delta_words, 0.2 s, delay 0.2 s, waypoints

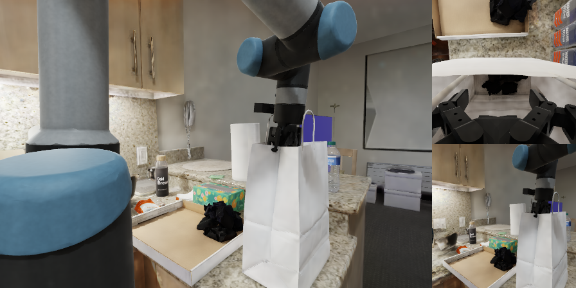R 177 101 553, -8 99 7, 69 1 72, 84. Camera 386, 0 8 100, 100 2 0

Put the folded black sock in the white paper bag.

R right 10 up 100 near 10 open 1
